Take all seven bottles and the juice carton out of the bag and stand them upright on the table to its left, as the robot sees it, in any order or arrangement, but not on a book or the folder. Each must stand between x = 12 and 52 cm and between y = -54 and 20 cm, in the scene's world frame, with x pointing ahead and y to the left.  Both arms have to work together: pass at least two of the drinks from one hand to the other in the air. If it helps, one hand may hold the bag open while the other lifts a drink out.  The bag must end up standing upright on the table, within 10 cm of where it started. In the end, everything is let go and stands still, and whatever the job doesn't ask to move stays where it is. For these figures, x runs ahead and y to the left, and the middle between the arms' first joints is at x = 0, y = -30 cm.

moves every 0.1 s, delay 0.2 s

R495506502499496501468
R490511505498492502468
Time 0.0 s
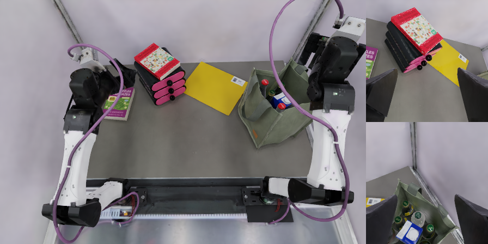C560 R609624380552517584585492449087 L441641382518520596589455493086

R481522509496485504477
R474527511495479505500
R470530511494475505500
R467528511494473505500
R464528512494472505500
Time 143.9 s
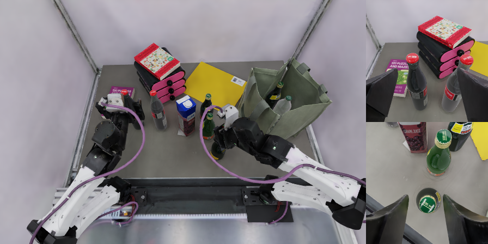C560 R529687344451556567581502558052 L441657366501494600600500499085

R552462512491507490500
R553470514489505489500
R552478516487503489500
R551480516487501490500
R544488513487498493500
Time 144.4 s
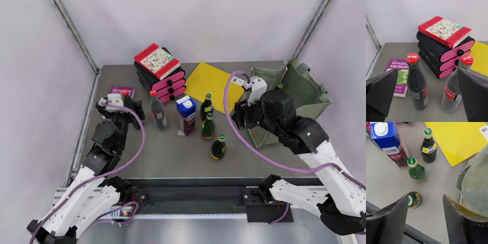C560 R545660352461554575589502545052 L441657366501494600600500499085

R537496510488496494500
R531502508488495496500
R519504501491494498500
R520505505492496499500
R523509508492497499500
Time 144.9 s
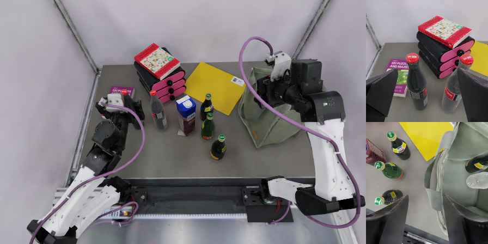C560 R564652363472563573593499536052 L441657366501494600600500499085

R531508515492500499500
R524509512493500499500
R521514511493499500500
R521517511494499500500
R528519516494500501500
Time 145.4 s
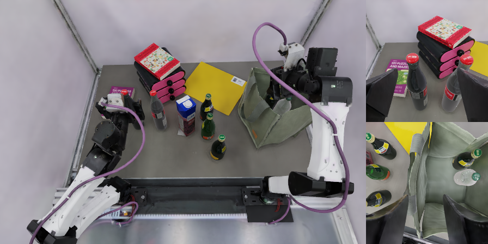C560 R576653370477567571595499532052 L441657366501494600600500499085

R523517513495500501500
R520519515496500501500
R519521517498500501500
R524525521498501500500
R520527518497501501500
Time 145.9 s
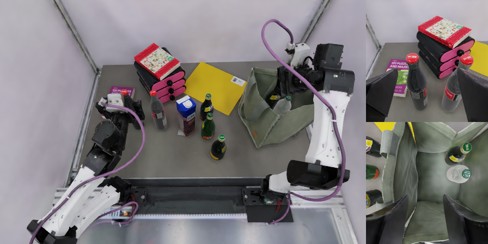C560 R586658376480571568596500528052 L441657366501494600600500499085

R519531519496501501500
R519533519497501501500
R524535521497502501500
R526540523497503501500
R527541524497503501500
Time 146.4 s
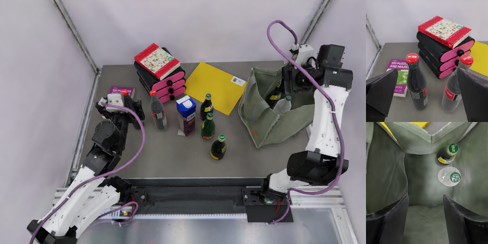C560 R594667382484572567597500523052 L441657366501494600600500499085

R521535520497502501500
R519531518
R517527515498501501500
R515527511
R513525509497501501500
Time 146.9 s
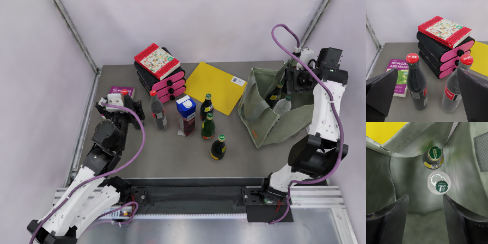C560 R604679391488574566598500518052 L441657366501494600600500499085

R510523507
R508521505
R507520503497501501500
R507520501497501501500
R507519501497501501500
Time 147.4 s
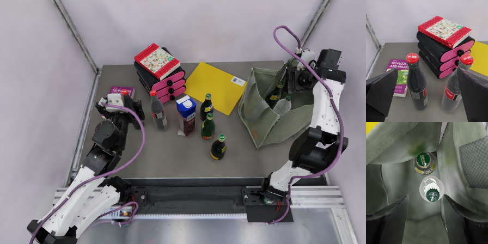C560 R607683394489574566599500517052 L441657366501494600600500499085

R508519501496501501500
R508520501496501502500
R506518499496501502500
R504515498497501501500
R502512497497500501500
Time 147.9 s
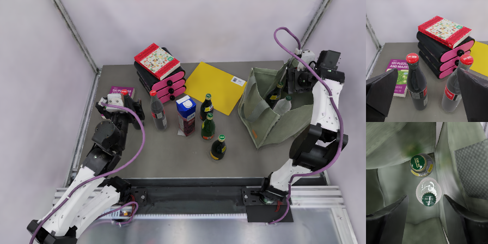C560 R609686396490574566599500516052 L441657366501494600600500499085

R502512496496500501500
R502511496496500501500
R502511496496500501500
R501511496497500501500
R501509495497500501500
